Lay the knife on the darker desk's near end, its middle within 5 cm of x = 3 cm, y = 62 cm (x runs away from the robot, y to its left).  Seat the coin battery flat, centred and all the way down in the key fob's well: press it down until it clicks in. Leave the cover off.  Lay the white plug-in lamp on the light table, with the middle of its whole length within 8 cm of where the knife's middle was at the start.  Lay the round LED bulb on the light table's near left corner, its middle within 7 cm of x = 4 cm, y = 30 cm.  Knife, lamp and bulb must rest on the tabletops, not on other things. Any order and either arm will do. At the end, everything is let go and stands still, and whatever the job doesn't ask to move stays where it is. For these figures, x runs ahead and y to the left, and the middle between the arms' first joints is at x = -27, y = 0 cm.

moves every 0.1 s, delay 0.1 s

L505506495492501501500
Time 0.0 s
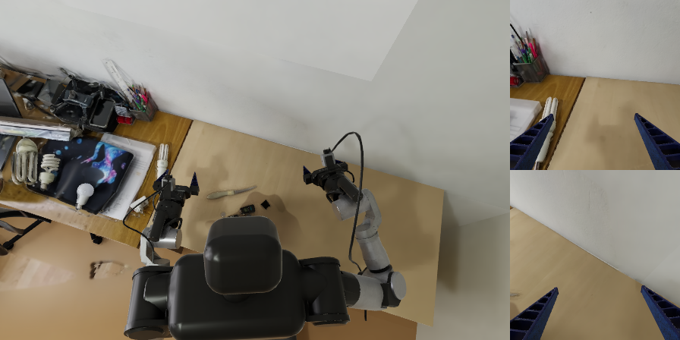C569 R559778370473557578594499533104e596750257 L427779361509527596599504489103e420772232

L510512491484501502500
L513509491484501503500
L515510490484502503500e478500528
L516511489483502502500e471498532
L514511489483503504500
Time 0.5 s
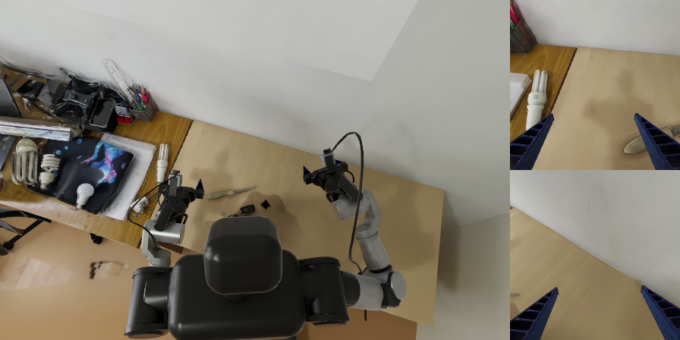C569 R559778370473557578594499533104e596750257 L433788354509557582599503487103e417773242

L516511489484503503500
L515512490483502503500
L515514489482502503500e492494541
L516513490483502502500e490491541
L513515489483502504500
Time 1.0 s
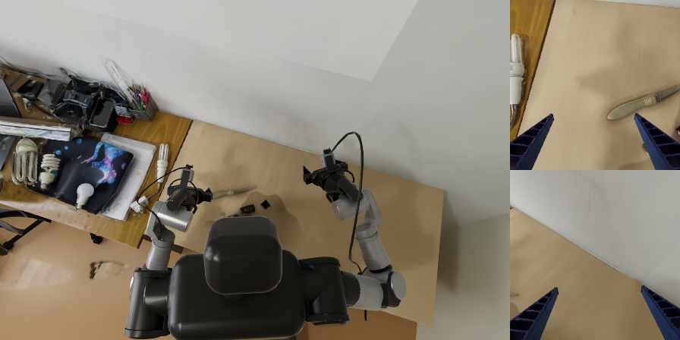C569 R559778370473557578594499533104e596750257 L441795348509581558598501483103e412771261

L514515489482502503500
L517516487485499501495e498490528
L517517487489494500495e483485523
L516520484491492501489
L517521484493490500491
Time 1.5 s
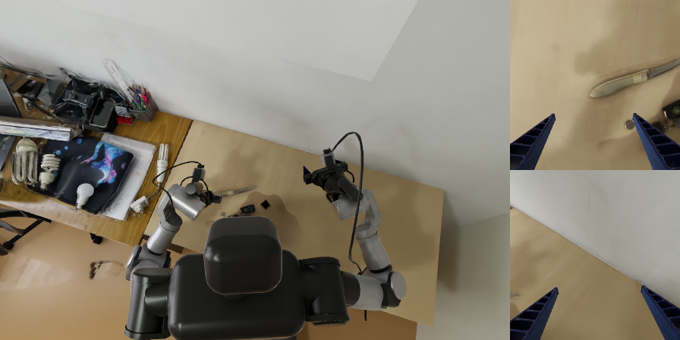C569 R559778370473557578594499533104e596750257 L449804341506593537599498490095e410767275

L518520483493489499487
L517519484493489499491e501496510
L512515488494489500487
L509512491494489500491
L509509493493489499487e499490517
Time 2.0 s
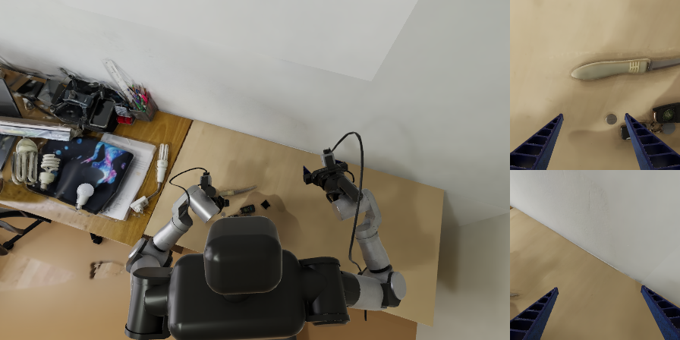C569 R559778370473557578594499533104e596750257 L458813334501597526599495513075e412765279

L507508494493489500491e498489518
L503506497494488500487
L504506496494488500491
L506506495493488499487e502493512
L505506495493489499491
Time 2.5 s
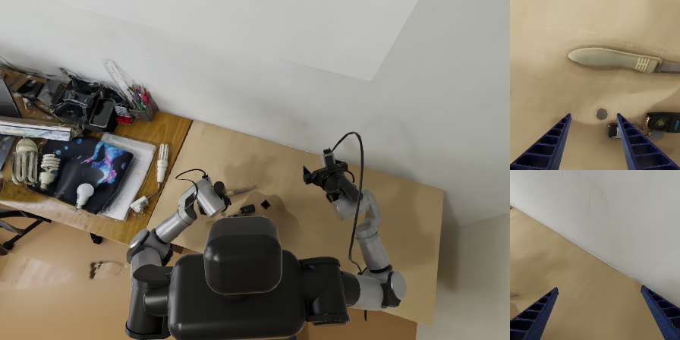C569 R559778370473557578594499533104e596750257 L462816330499599513593496536055e413762285

L501503499497493500495
L503502498497494500491
L504503498496492499492e497491511
L504504498496493499495e495489512
L500504499496492501491
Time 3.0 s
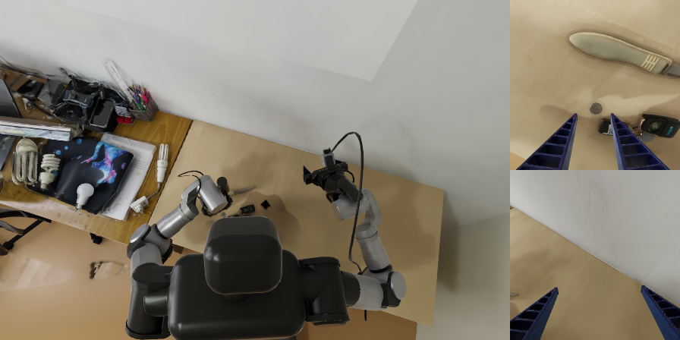C569 R559778370473557578594499533104e596750257 L463818329500600506587497549043e413760289

L502504497495491500491
L504503497496493499495e498493508
L502501499498496500500e495492508
L498500502
hold
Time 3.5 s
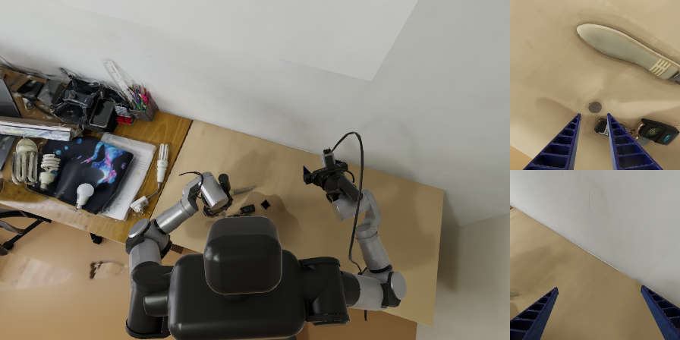C569 R559778370473557578594499533104e596750257 L464819328500600501582500558035e413757292

hold
hold
L501503499
L502506498
L503506497e493493505
L502506496e491490507
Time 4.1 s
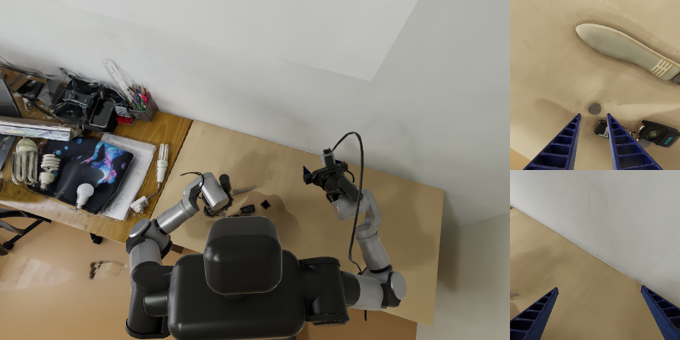C569 R559778370473557578594499533104e596750257 L466821327500600500581500558035e412757292

L499506500
L501506499
L501506500e495493505
L502507499e494491507
L498505501
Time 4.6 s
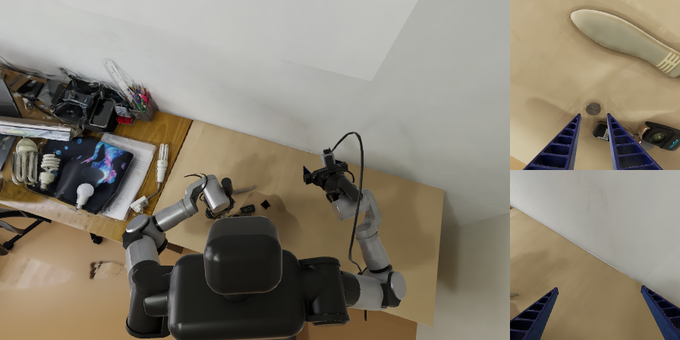C569 R559778370473557578594499533104e596750257 L466824327500600500582500558035e410754295

L499504500
L499504501
L499505501e495493505
L499505500e495492506
L500500500
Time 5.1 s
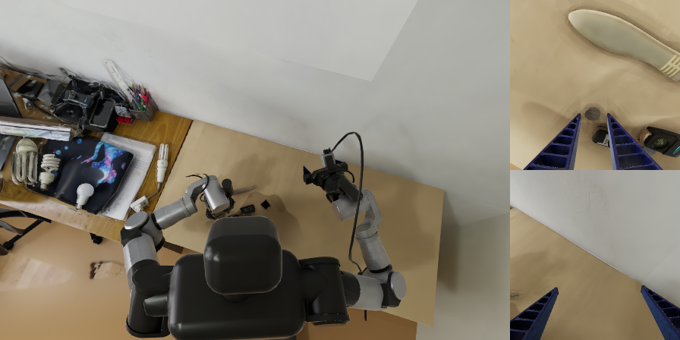C569 R559778370473557578594499533104e596750257 L466825327500600500582500557034e409752296

L500500500
hold
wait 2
L500501500500500499495
L500501500500500499495
L500501499500500500484
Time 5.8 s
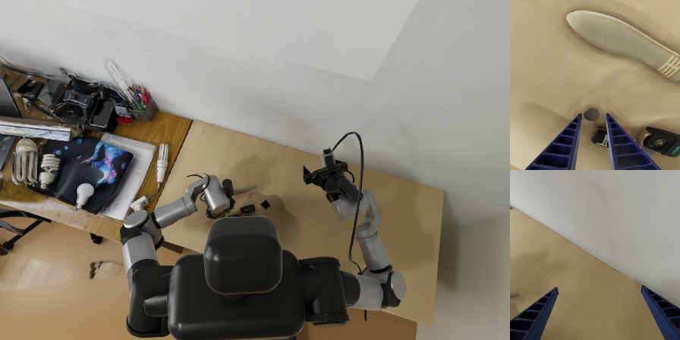C569 R559778370473557578594499533104e596750257 L466825327500600501582500558030e409751297

L500501499500500500484
L500501499500500500488
L500501499500500500493
L500501500500500500493
L500501500500500500493
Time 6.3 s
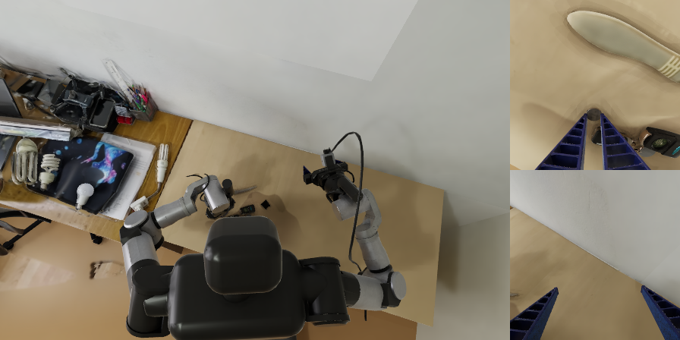C569 R559778370473557578594499533104e596750257 L466825327500600501582500558018e408750298

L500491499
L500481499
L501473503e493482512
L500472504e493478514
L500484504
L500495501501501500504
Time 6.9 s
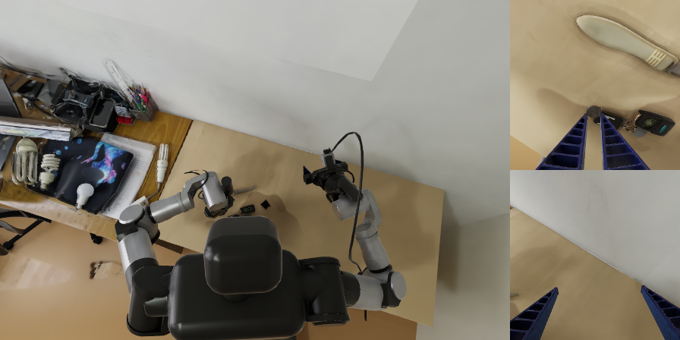C569 R559778370473557578594499533104e596750257 L466815327500600500582500558013e407745301

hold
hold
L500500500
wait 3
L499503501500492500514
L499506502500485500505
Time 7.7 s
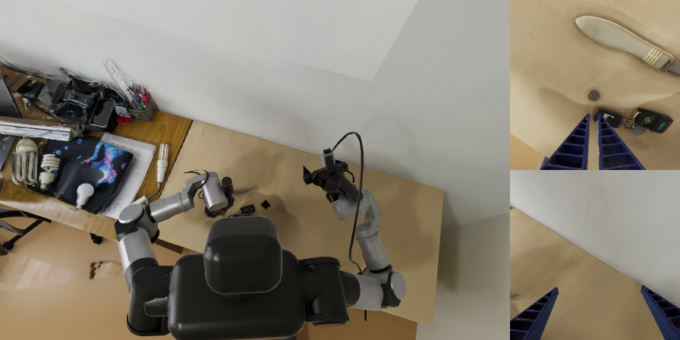C569 R559778370473557578594499533104e596750257 L466816327499600501579500561018e406745301

L500507501499483500504
L501506501500482499500e498499500
L500506501500482499507e497497501
L499505502500484500506
L500505501500484500509
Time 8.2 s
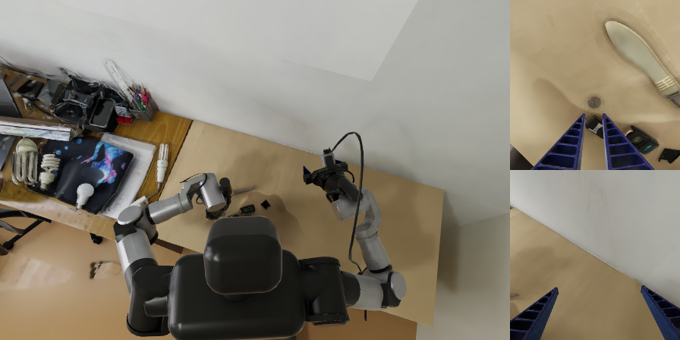C569 R559778370473557578594499533104e596750257 L465819328499600501555500584026e406746299

L501506500500483500506
L501507500499490500500
L501508500e500498502
L502505501e499495503
L500505501
